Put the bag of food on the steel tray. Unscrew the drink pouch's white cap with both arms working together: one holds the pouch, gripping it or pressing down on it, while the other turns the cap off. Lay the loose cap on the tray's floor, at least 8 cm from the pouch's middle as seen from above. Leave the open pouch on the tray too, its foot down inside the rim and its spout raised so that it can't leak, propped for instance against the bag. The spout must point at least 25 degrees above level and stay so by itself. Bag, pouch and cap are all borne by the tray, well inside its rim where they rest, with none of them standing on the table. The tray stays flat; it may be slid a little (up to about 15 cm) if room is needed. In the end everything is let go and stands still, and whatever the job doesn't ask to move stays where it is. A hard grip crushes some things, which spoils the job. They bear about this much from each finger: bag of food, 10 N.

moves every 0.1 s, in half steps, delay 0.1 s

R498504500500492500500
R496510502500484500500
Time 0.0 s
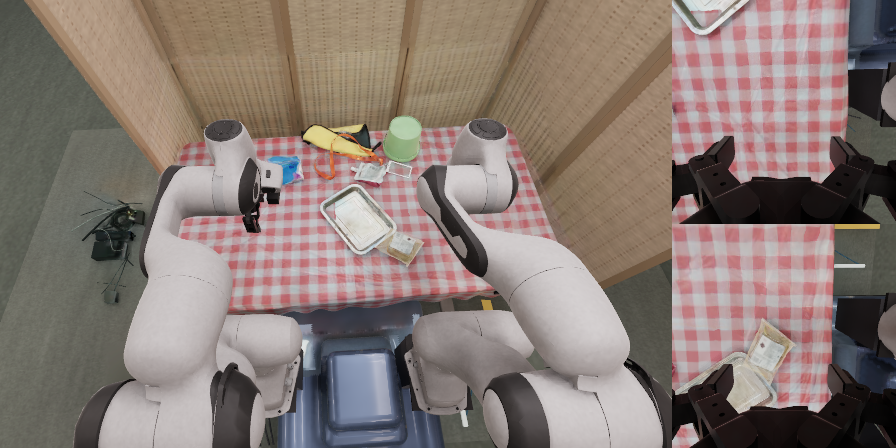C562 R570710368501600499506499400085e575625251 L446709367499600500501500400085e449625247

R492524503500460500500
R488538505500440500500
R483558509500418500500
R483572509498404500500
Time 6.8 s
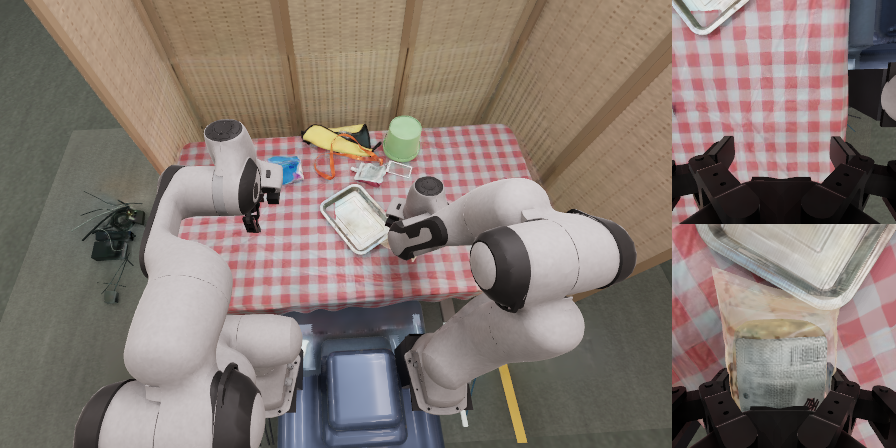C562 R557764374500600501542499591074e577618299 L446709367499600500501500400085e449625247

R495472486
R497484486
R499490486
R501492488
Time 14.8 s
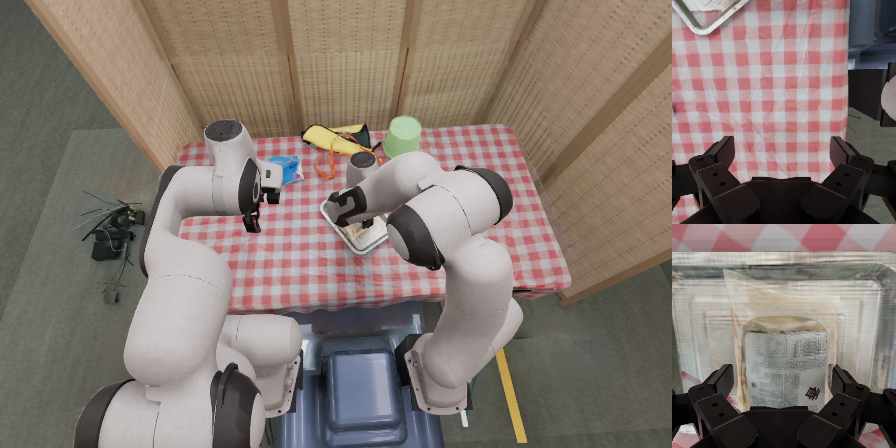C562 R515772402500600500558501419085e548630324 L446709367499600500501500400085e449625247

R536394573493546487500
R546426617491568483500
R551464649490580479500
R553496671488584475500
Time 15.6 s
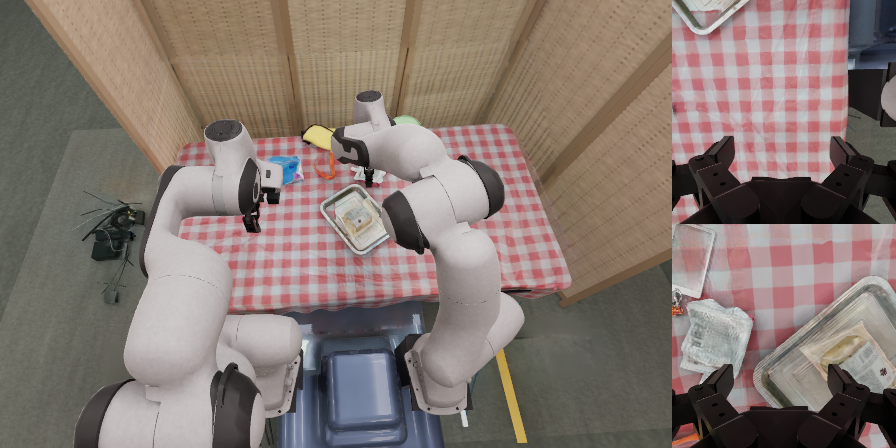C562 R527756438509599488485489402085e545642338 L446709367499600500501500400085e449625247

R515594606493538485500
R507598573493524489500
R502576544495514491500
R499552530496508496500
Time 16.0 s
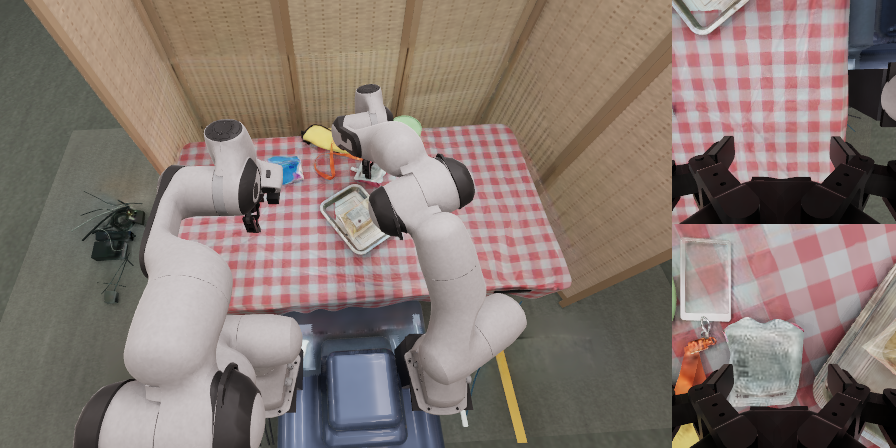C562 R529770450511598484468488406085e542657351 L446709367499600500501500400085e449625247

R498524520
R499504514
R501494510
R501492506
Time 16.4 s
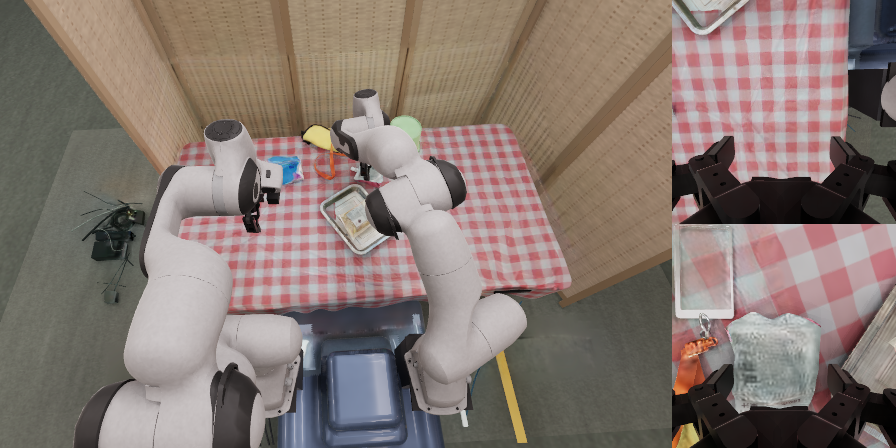C562 R529774452512598484467489406085e541663353 L446709367499600500501500400085e449625247

R504496504
R504500504
R504504504
R502506502
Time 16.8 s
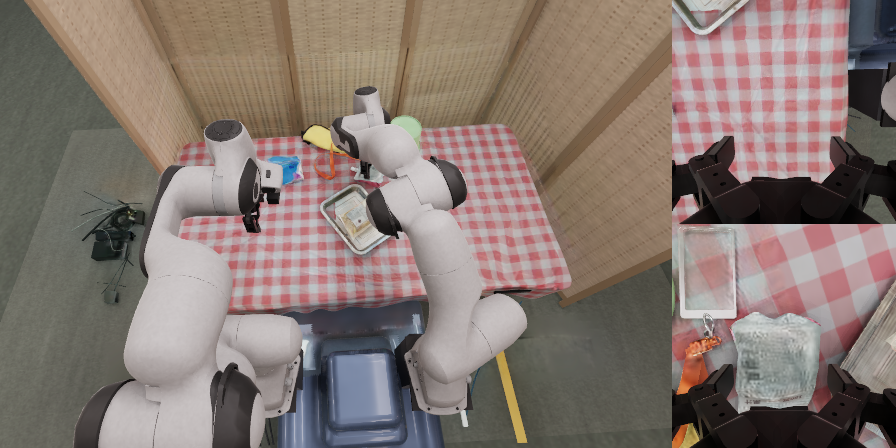C562 R529773452512598483466488407085e541663354 L446709367499600500501500400085e449625247

R500504500
hold
hold
hold
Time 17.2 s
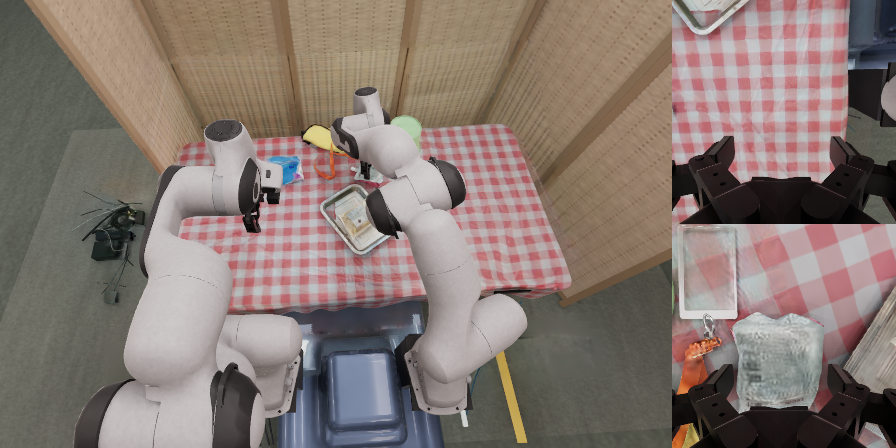C562 R529773452512598483466488407085e541664354 L446709367499600500501500400085e449625247

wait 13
R502506498
R502514498
R504520496
R504528496
R504532496
R504534498
R502532502
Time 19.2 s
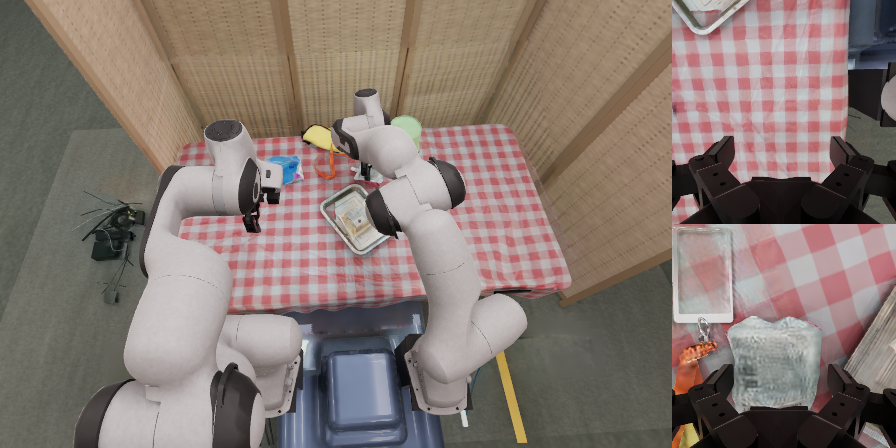C562 R530775451512597481466487407085e541664354 L446709367499600500501500400085e449625247

R502536502
R502540500
R502540498
R500538498
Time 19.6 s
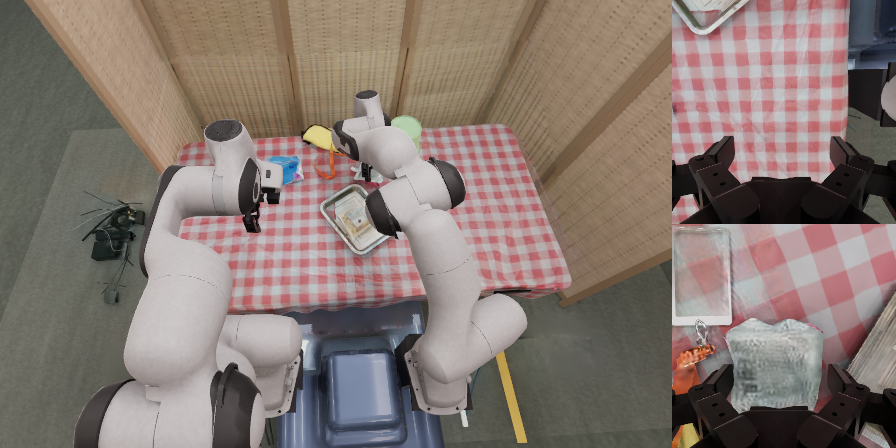C562 R530776451512598482465487407085e541664354 L446709367499600500501500400085e449625247

R498534500
R496528502
R495522506
R495520506
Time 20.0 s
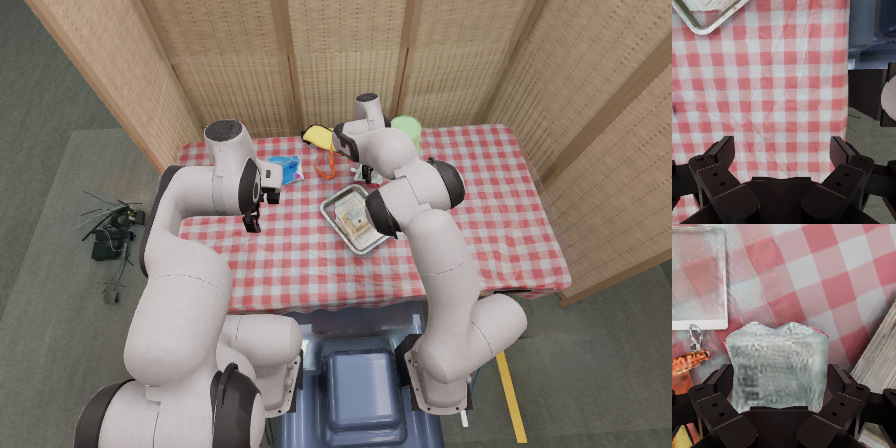C562 R531778450513597481465487407085e541665354 L446709367499600500501500400085e449625247

R495520506
R495518506
R496512504
R498506504
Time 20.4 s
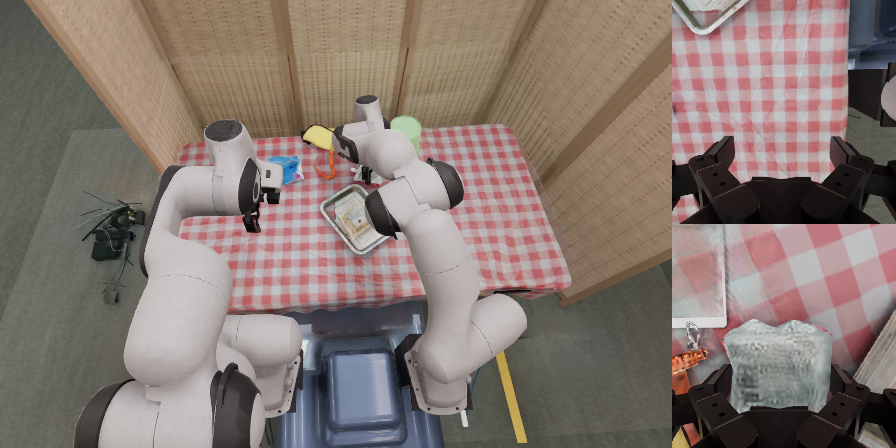C562 R530781450512598482466487407085e541665355 L446709367499600500501500400085e449625247

R500500504
R502496504
R502496504
R502496502
R502496502
R502496502
R500496502
R500496502
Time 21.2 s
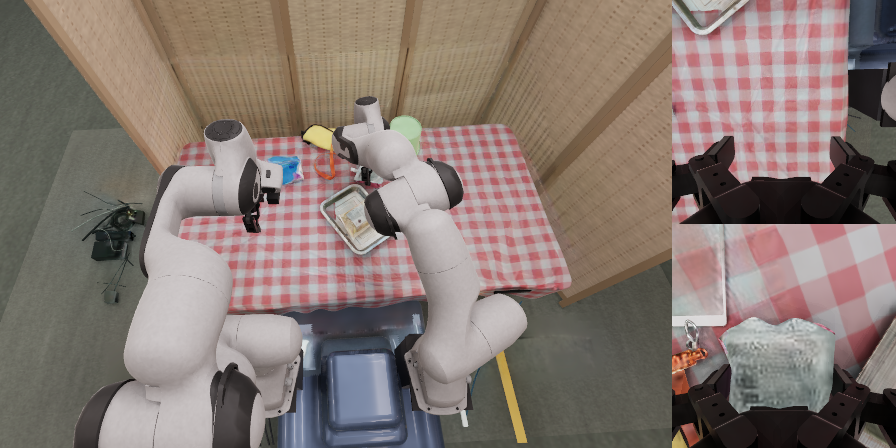C562 R530781451512598483466488407085e541666355 L446709367499600500501500400085e449625247

R498496502
R498496500
R498496500
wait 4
R500498498498500498460
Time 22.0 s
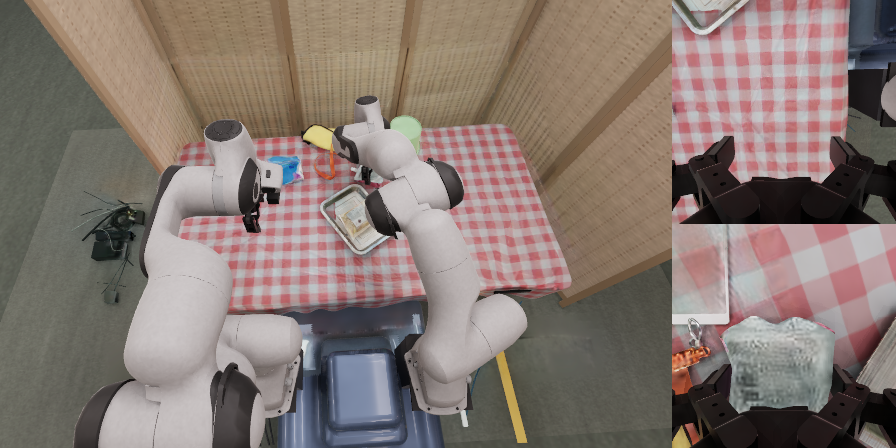C562 R530781451512598483466488407085e541666355 L446709367499600500501500400085e449625247

R500498498498500498460
R500500496498500498460
R501504494498500498460
R503502494498500498460
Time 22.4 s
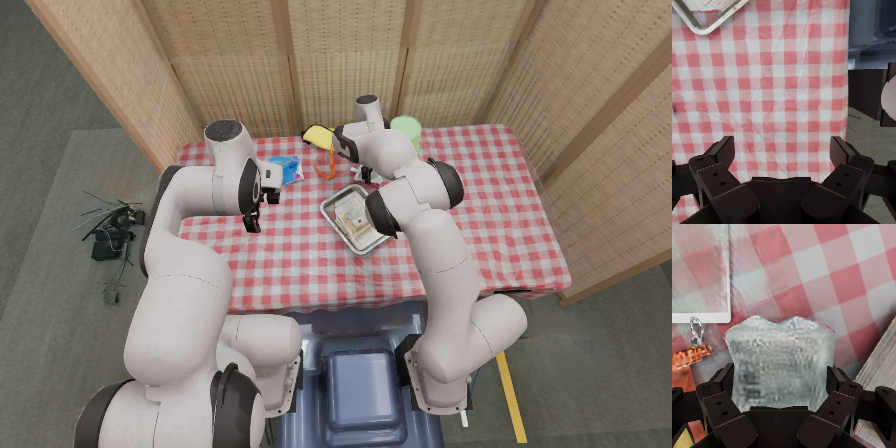C562 R530780451512598483466488407077e541666355 L446709367499600500501500400085e449625247

R502502496498500498460
R502502496
R502504496
R502504498
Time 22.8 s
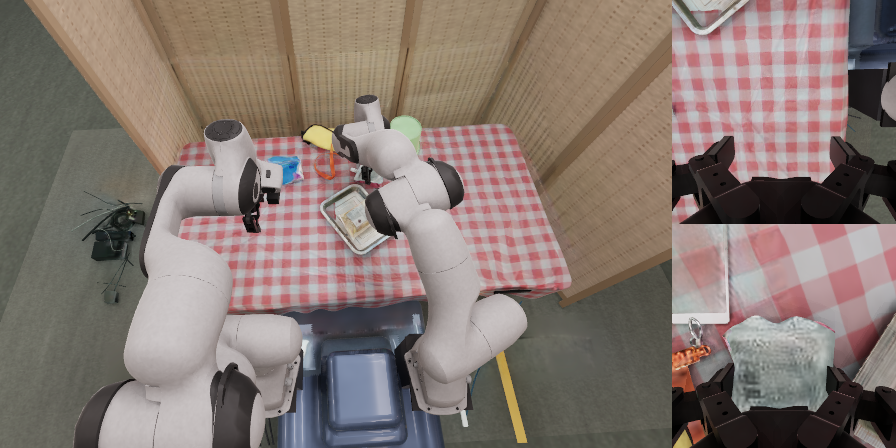C562 R530780451512598482466487407077e541666355 L446709367499600500501500400085e449625247

R502504498
R502494498
R502484498
R502454498 L509502507498500498500
R502426498502500500490 L517504514494502495500
R500388500 L543510534489504489493
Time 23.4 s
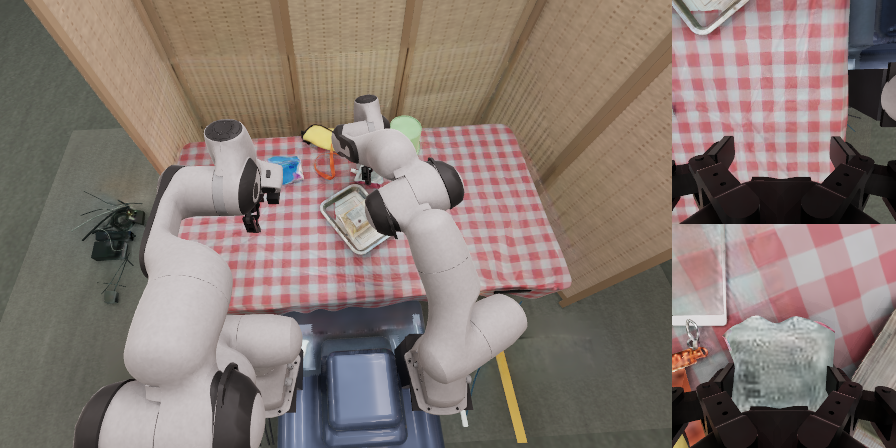C562 R530778450513597481467486407077e542664354 L446709367499600500501500400085e449625249

R500360500506502505490 L569516554481504484493
R503346486506504505490 L599522579472508477488
R506346474506504505490 L616528597466510475493
R504372436513510517490 L623532607460510472488
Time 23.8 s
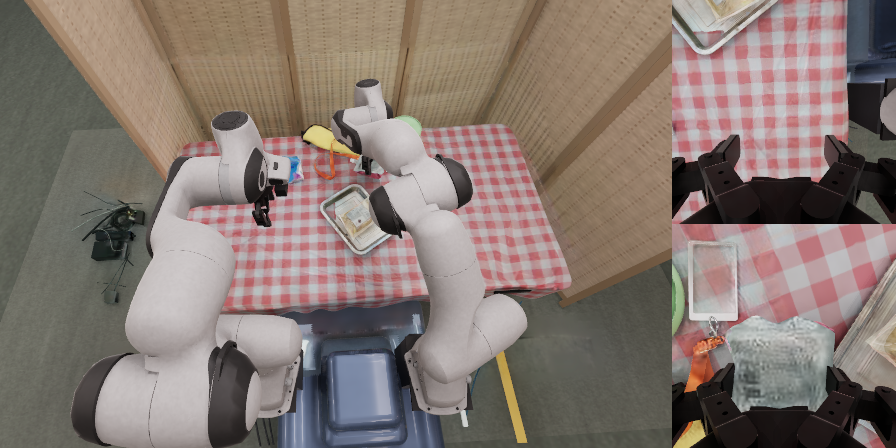C562 R529760451510598483467487406076e544655350 L457710373508599493498493400070e448621260

R504414432512512519490 L591528584468508479493
R501432400521518534490 L589528586468508479495
R494458371528524547490 L594524589468510475493
R496472385524520540490 L574514569474508480493
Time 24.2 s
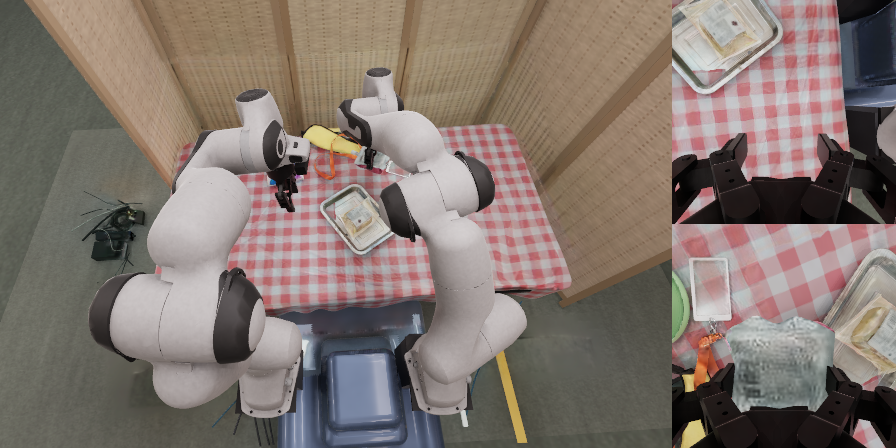C562 R528749444498600490463490408076e549641339 L470715384518596479494479402061e448617283

R497478353528522547490 L585516578472510479495
R493484335533524553490 L597520585470510475493
R490484318539526562490 L614522597466512471493
R497480315539526560490 L623530605463512469486
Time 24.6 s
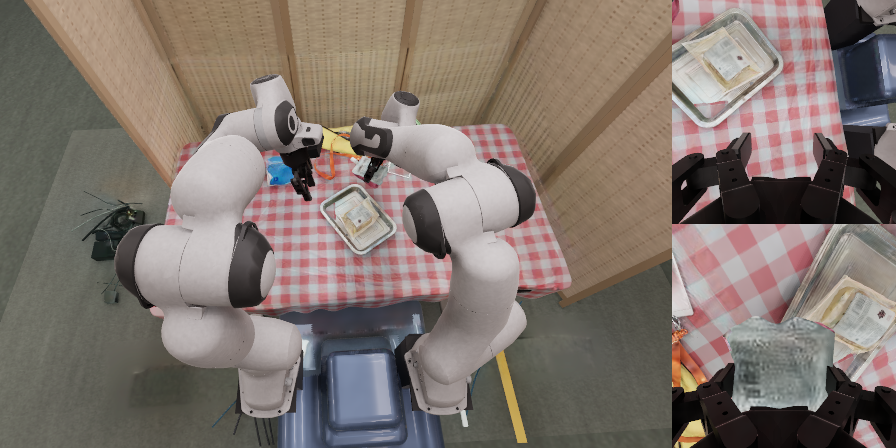C562 R525748426472596504455491411076e557628324 L483717394528590467488469406049e451619302

R514476349532522543490 L591528584472510477492
R520474369531520537490 L593532587470510477495
R521472401528518529490 L563520562480508482500
R518490409528518529490 L571520557478510480494
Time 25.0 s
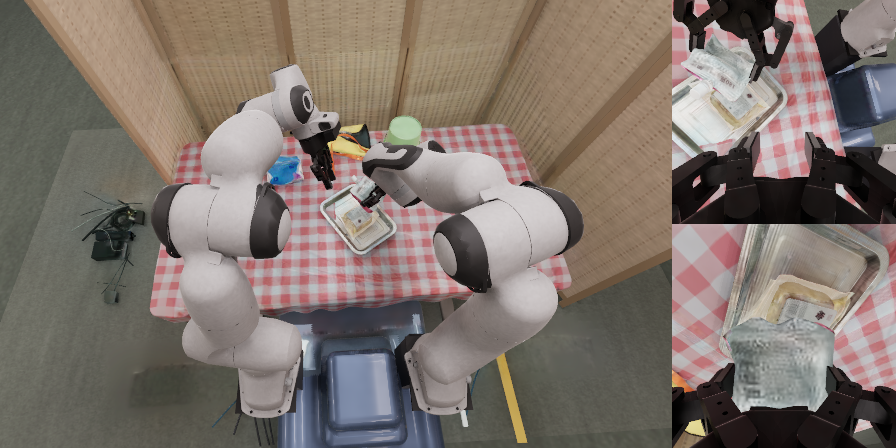C562 R523748406451585520449490415076e565620309 L496721404535581454481458411042e453626322

R518496431520516520490 L551514541483508484493
R517516421522516522490 L564522542480508482500
R516534437518514518490 L564532530485506487500
R513548447517512514490 L565542518489504489500
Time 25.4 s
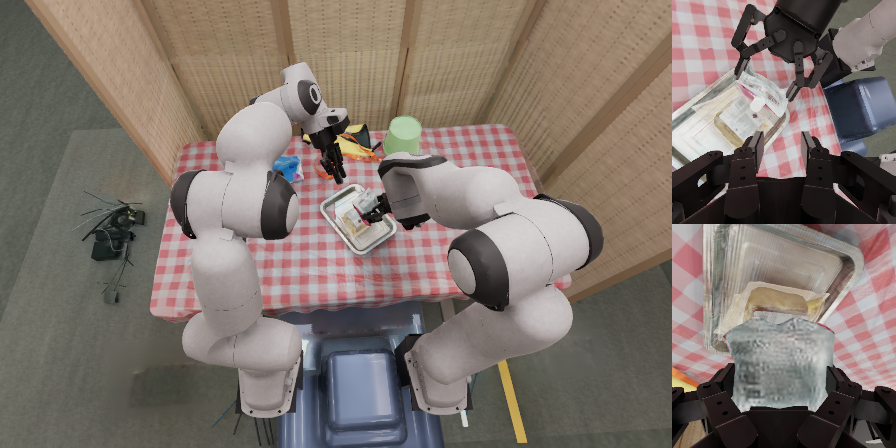C562 R523751396442576531444491418076e567619304 L504724409539575447476453415035e455633332

R511544463511508509490 L558548499493504493500
R512536481508506505490 L550550484494502495500
R514522497504506502490 L542546484
R516512505504506500490 L534544481
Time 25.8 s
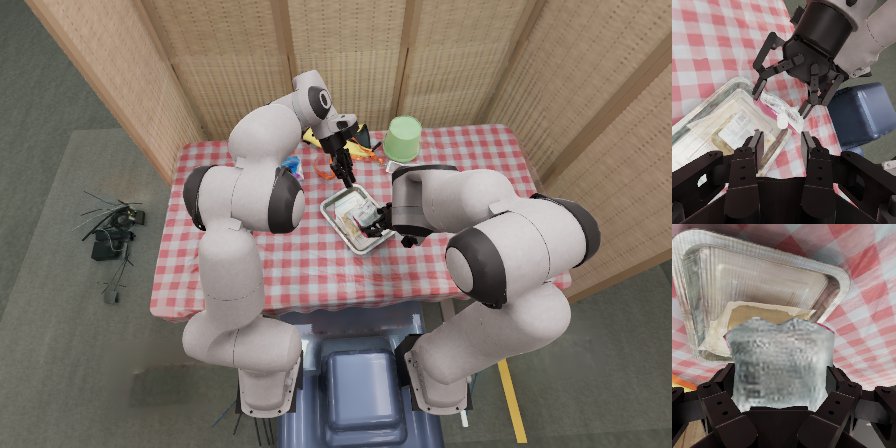C562 R523756390440572534443491418076e567619305 L511730407539573443473450418035e457636336

R517506508504506500490 L526536484
R517502510504506500490 L519528488
R517502508 L515518493
R517502508 L512512497
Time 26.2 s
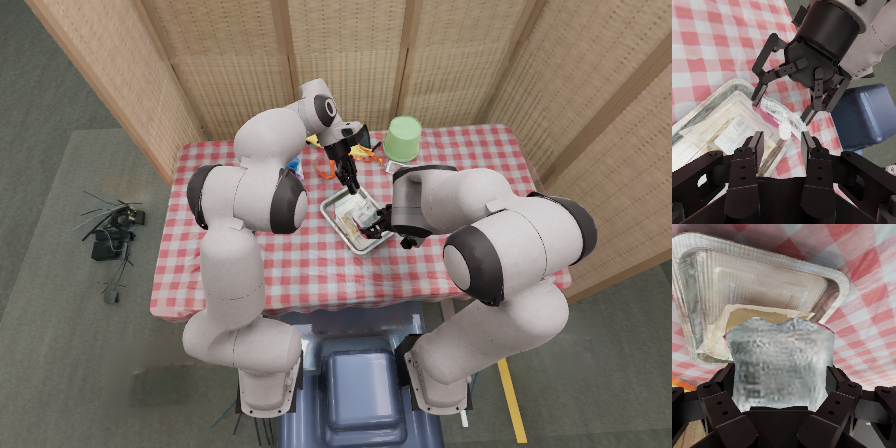C562 R523757390440572535443492418076e566619306 L513734405539572443473450418035e458637337

R515502507 L510508499
R512502503 L510508499
R506502501 L508506499
L504504498
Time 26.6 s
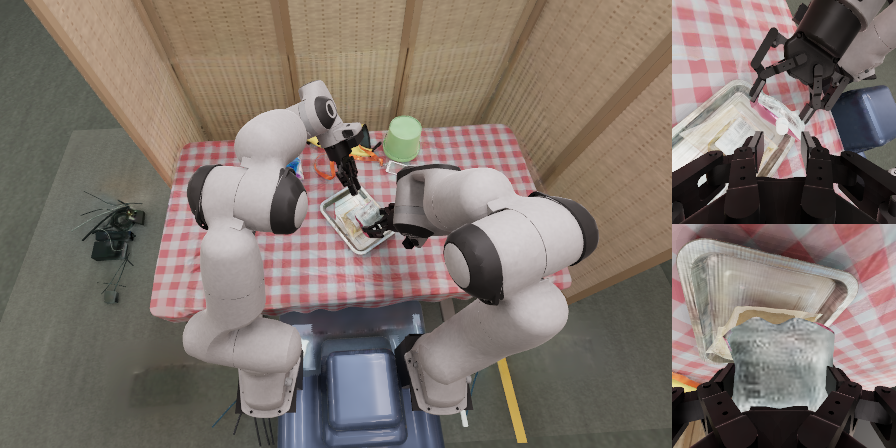C562 R525757391441571537441493420076e567619306 L514735405540572444473450417035e458637337

hold
hold
hold
hold
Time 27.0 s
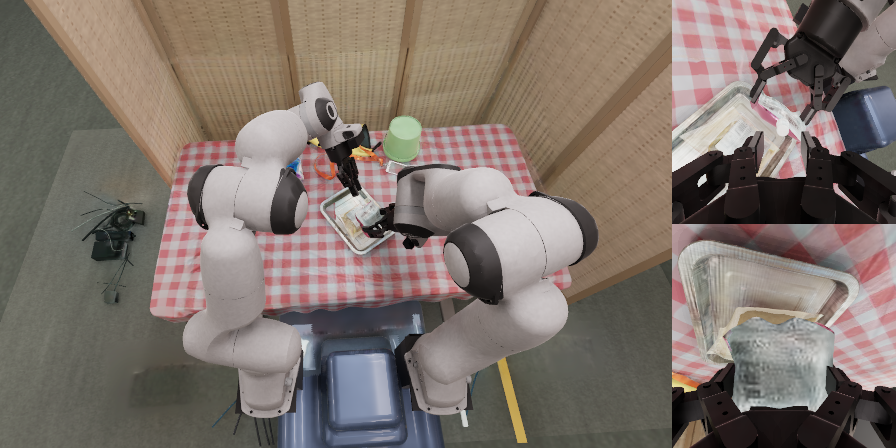C562 R525757391441571537441493420076e567619306 L514736405541572444473451417035e459637336

L505508492
L509518487502500500500
L514526479
L516530473
L517528471
L517526471
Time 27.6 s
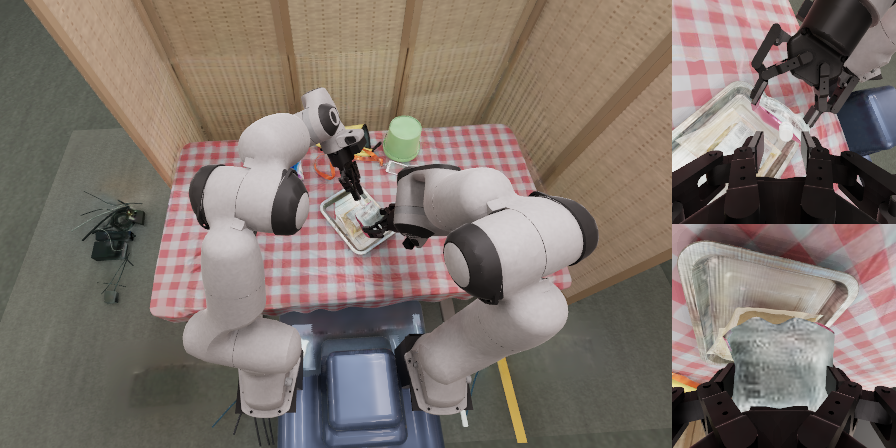C562 R525757391441571537441493420076e567619306 L517740402541573444473451417035e459636336

L510516479
L505506486
L501498494500500500466
L498496498502500500466
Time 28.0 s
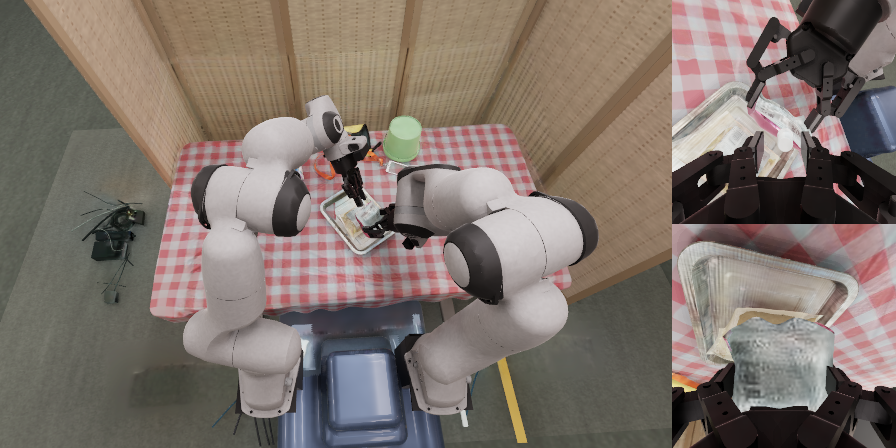C562 R525757391441571537441493420076e567619306 L518743399540572444473451417031e460636336

L498494498502500500469
L498496498500500500479
L500498502500500500487
L500498502500500500487
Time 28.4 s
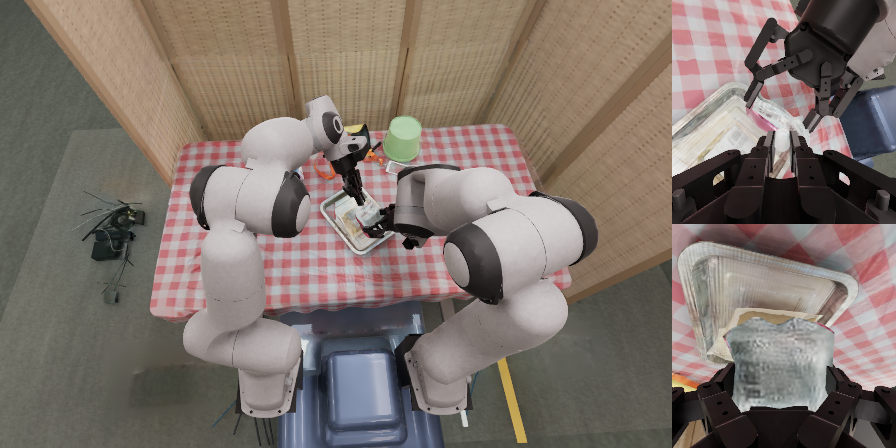C562 R525757391441571537441492420076e567619306 L518743399540573445473452417013e460636335

L500498502500500500487
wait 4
L500498502491484511490
L500498502482468524490
L500498502466438547490
L500496502452416564490
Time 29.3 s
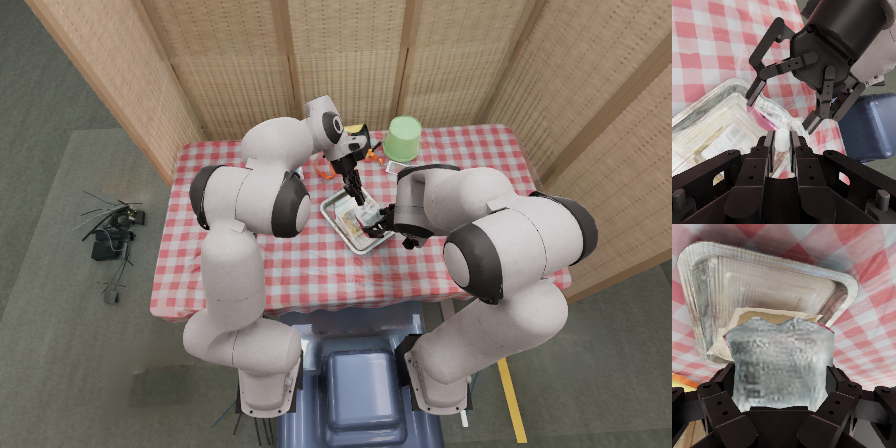C562 R525757391440571537441493420076e567619306 L518742399540573445488444418013e460636335

L500496504441396579490
L500494504438392583490
L499494506452416564490
L499494508450412568490
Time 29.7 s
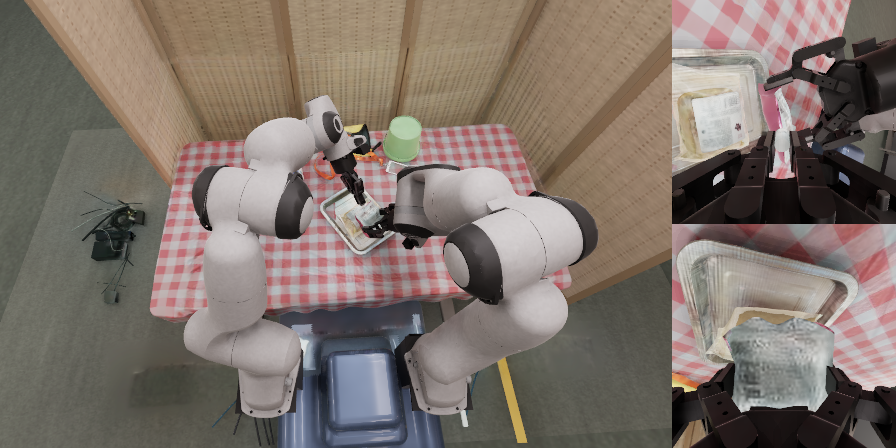C562 R525757391440571537441493420076e567619306 L517742399541573445547431445013e462635334

L499492510447406572490
L499492510457422558490
L499492512450414566490
L501494510446408569490
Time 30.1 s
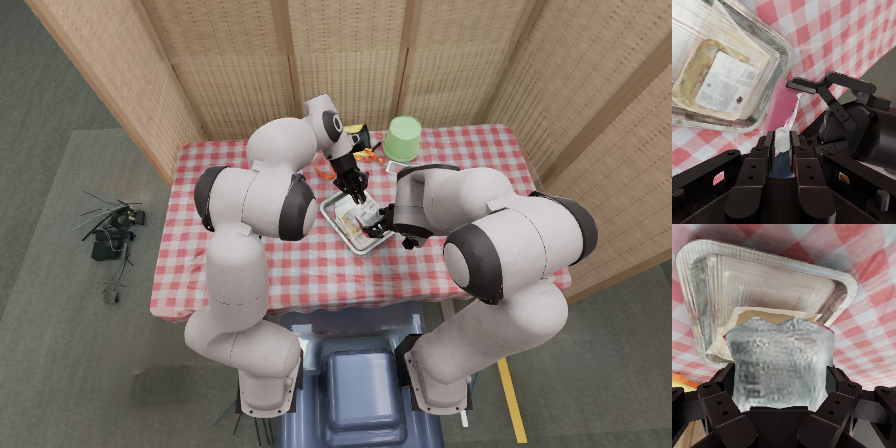C562 R525757391440571537441493420076e567619306 L517741399541573445582444487013e463635333

L501496508455424558490
L501496510452422562490
L499492512448414566490
L494486518452422562490
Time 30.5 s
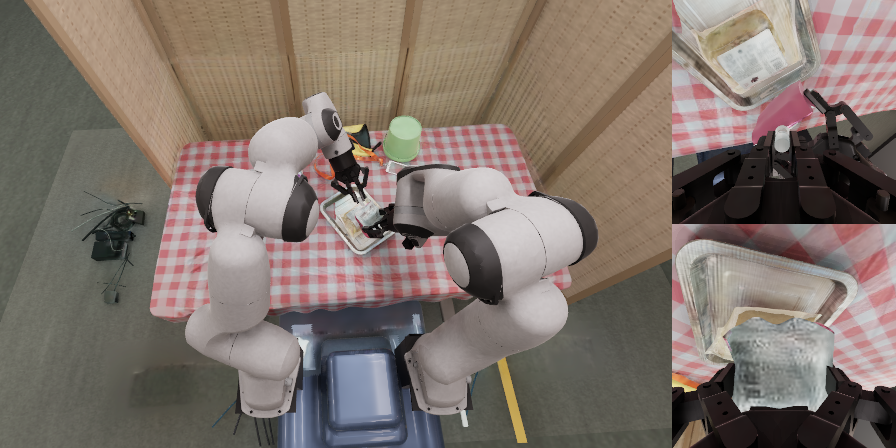C562 R525757391440571537441493420076e567619306 L516740400542573446590474535013e464635333

L490480523459434553490
L490476525471458534490
R504498502 L488476523480476520490
R504498502 L493486515487488511490
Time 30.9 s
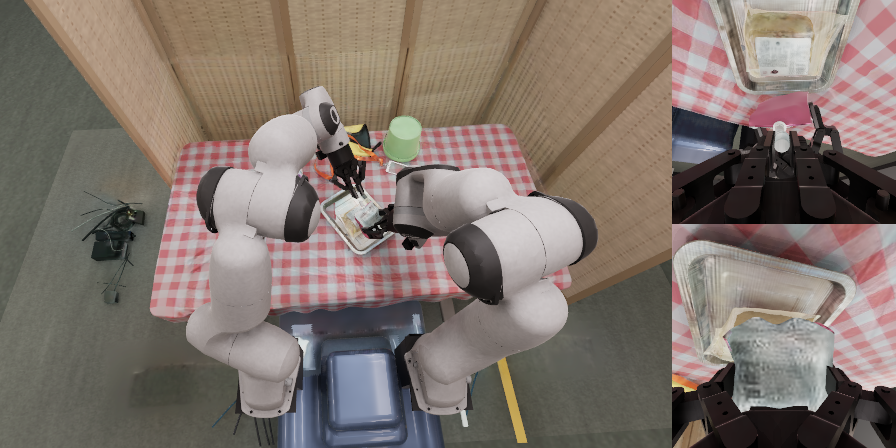C562 R525757391440571537441493419076e567619306 L514736403542574447580497560013e464635333

R504498502 L497496510489494507490
R504498502 L500504504491498505490
L502506500491500505490
L502508500491500505490
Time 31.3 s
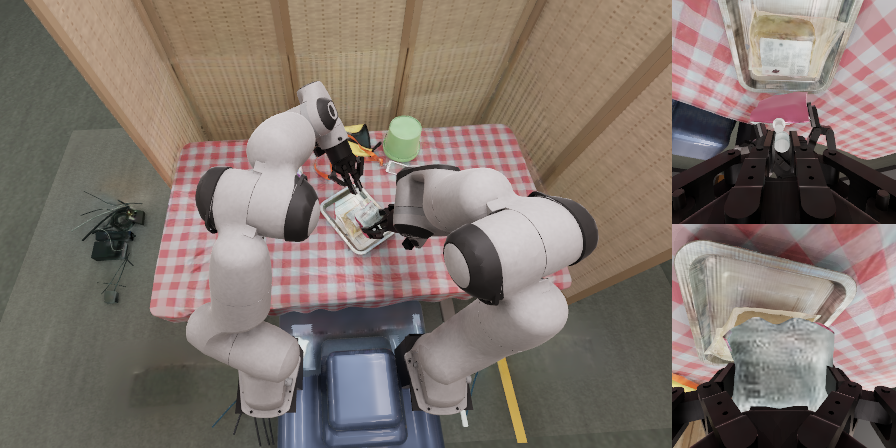C562 R525757391441571537441493419076e567619306 L514734404543574448578499562013e464635333

L502508500491500505490
L502508502494500503490
L502508504
L500506504
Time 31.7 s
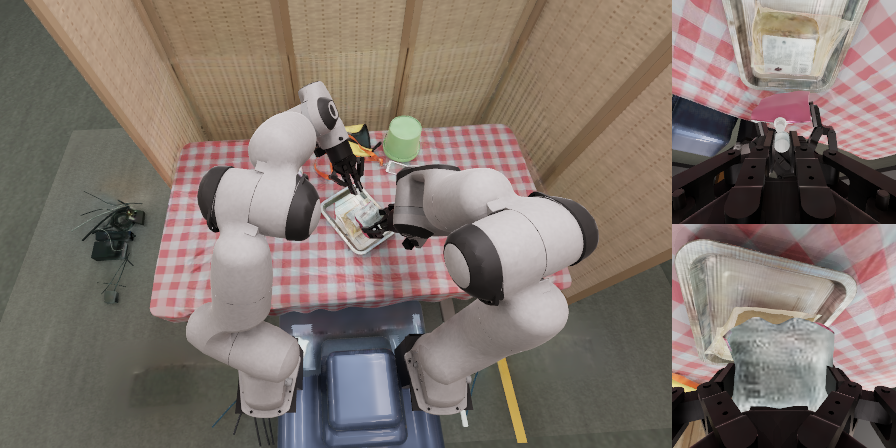C562 R525757391441571537441493419076e567619306 L514735404542573445578502562013e465636334

hold
hold
hold
hold
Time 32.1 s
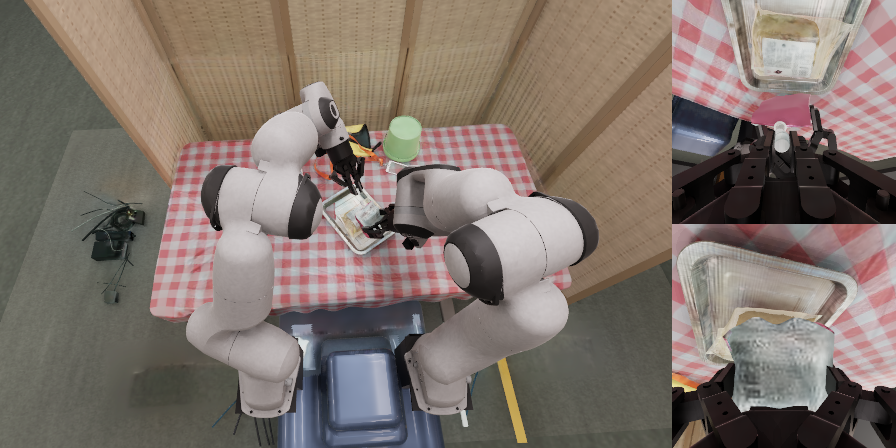C562 R525757391441571537441493420076e567619306 L514736405541573445578502562013e465637335

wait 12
R496510502500504500490 L493524507513500509490
R496520504500510500490 L488550517526502518490
R493532505500516500490 L482576526540502528490
R491542505500518498490 L479586528545504532490
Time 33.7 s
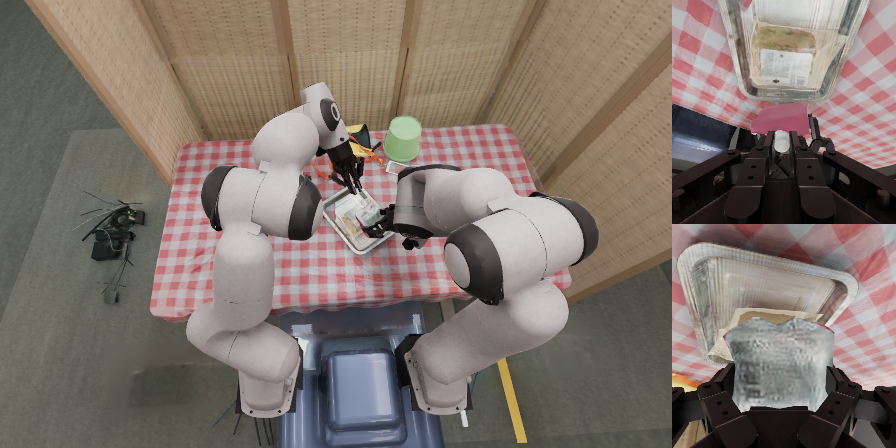C562 R525757391441570540437491423076e566619307 L513740407537579452578501562013e466636334

R490552505500518496490 L478588526545504534490
R489558507499518494490 L475586528547504534490
R489558509499516494490 L473586530547504534490
R489556515501514492490 L471584530547502534490
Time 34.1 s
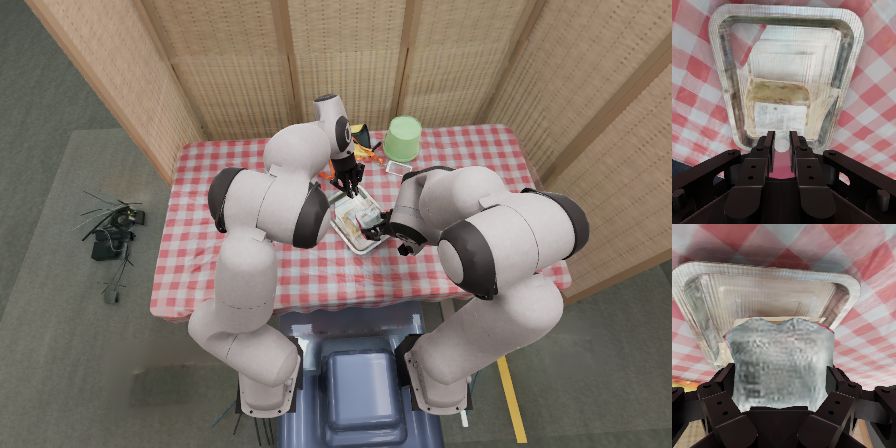C562 R525762390445570545430490430076e564620309 L511754412522593471579501561013e470635331

R488548517501508492490 L473582530547502534490
R488542517501504492490 L473580530547504532490
R489534515501500494490 L482556522534504523490
R489532513 L486556519527502516490
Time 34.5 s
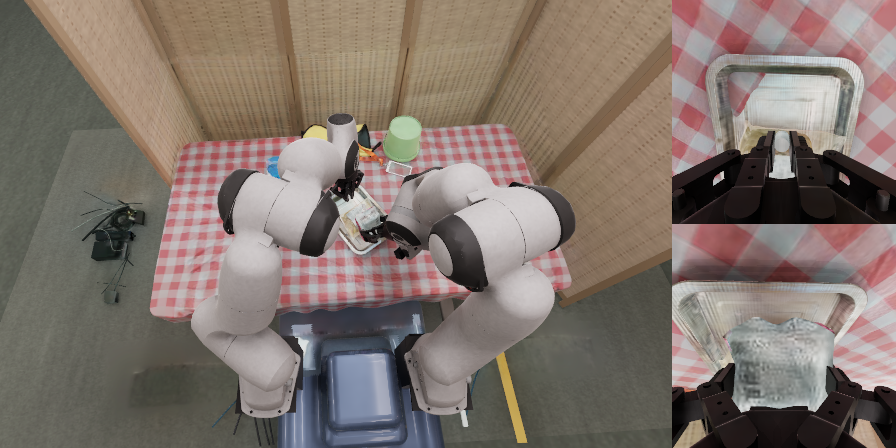C562 R525765391448571547427490433076e562621313 L507765416507599491580500560013e474635329

R489532511 L488554521521502514490
R489530511 L488548523515502511490
R491530511 L492550519511502509490
R491530511 L496548518507500507490
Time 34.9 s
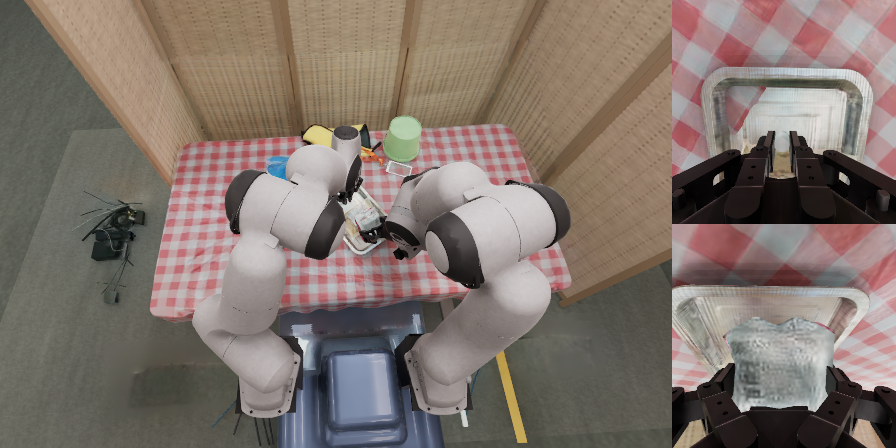C562 R525767391447571547427490433076e561622314 L506770417503600497580500560013e477636329

R491528513 L499546516508500505490
R491528513 L501542516506502505490
R491526513503500494490 L503534514506502503490
R493528513503500494490 L505532514
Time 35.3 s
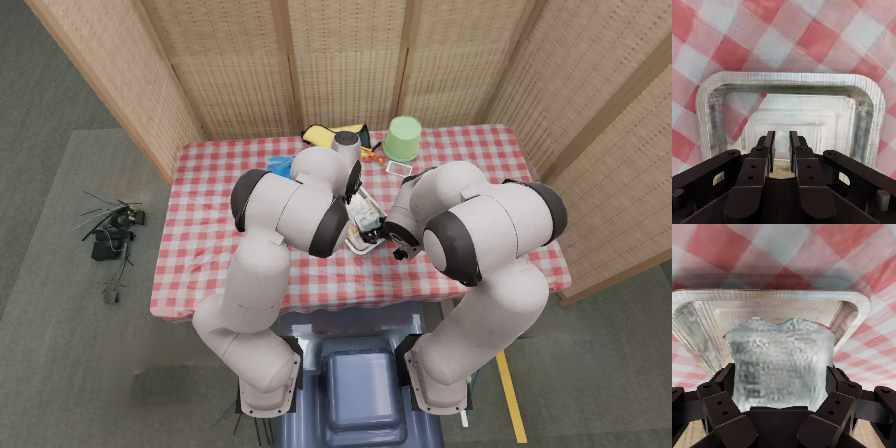C562 R525767391447571547427490433076e560622315 L505775417501600498580501560013e478638330

R493532511 L507530515
R491530511 L509526515
R491528511 L509528515
R491524511 L509528515
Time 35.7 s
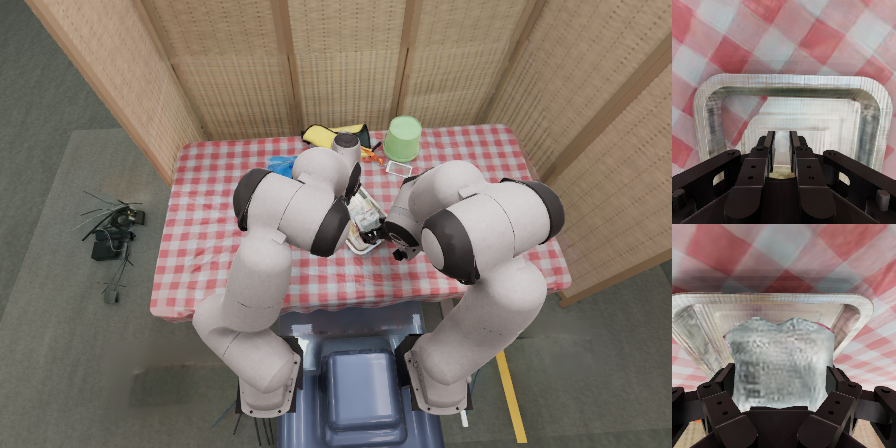C562 R525769391448571547427490433076e560623316 L504777417501600498580501560013e479639331

R491522511 L511528515
R491522511 L511526515
R491520509 L513522515
R493518505 L513520515
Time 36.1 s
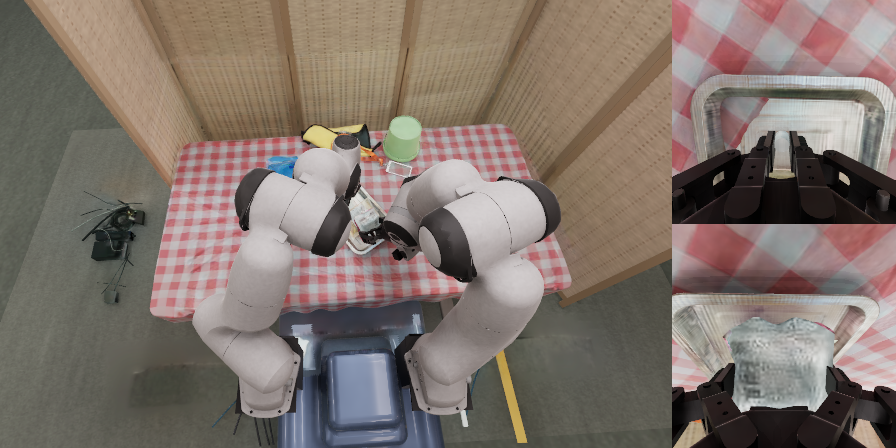C562 R524770392449571548426492433076e558624317 L504778417500600498580501560013e479640332

R496510502 L513518515
L513518515
L513518515
L511516513
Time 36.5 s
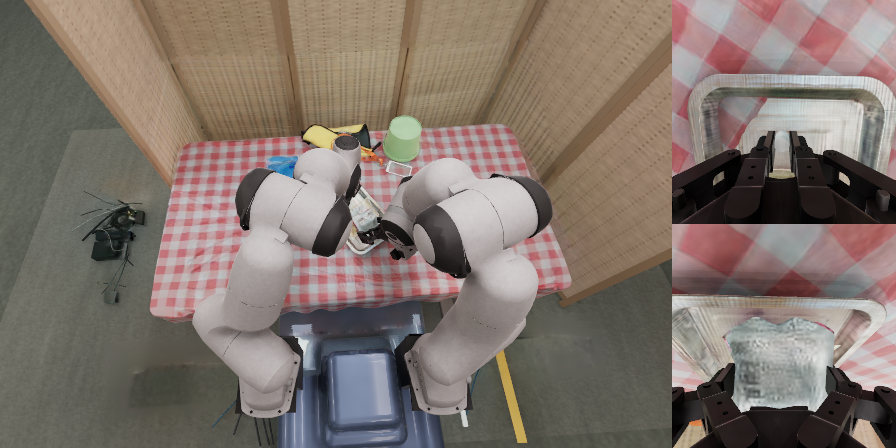C562 R523771393449572548427493432076e557625319 L505779417500600499580500559013e479640332

L507512511
L503506510
L499502508
L500502504
